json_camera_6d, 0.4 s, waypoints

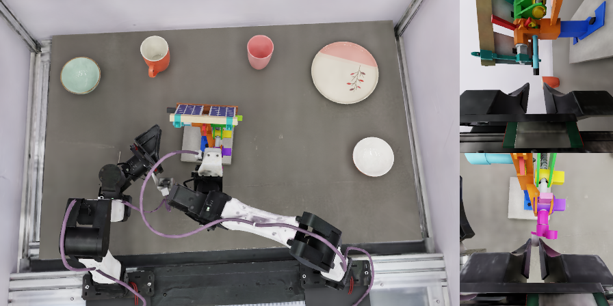R -53 69 1356, 4 -57 82, 100 4 -2, 15. L -199 -57 1360, 74 -65 19, -1 27 96, 32. Camera 1441, 0 -26 -97
{"right": {"position": [-0.053, 0.069, 1.356], "rotation": [0.021, -0.819, -0.573, 0.999, 0.043, -0.025], "gripper": 0.015}, "left": {"position": [-0.199, -0.057, 1.360], "rotation": [0.677, 0.709, -0.196, -0.007, 0.272, 0.962], "gripper": 0.032}}

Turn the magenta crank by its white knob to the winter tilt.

{"right": {"position": [-0.043, 0.067, 1.355], "rotation": [0.022, -0.819, -0.574, 0.999, 0.043, -0.023], "gripper": 0.014}, "left": {"position": [-0.199, -0.057, 1.360], "rotation": [0.677, 0.709, -0.197, -0.008, 0.275, 0.962], "gripper": 0.032}}
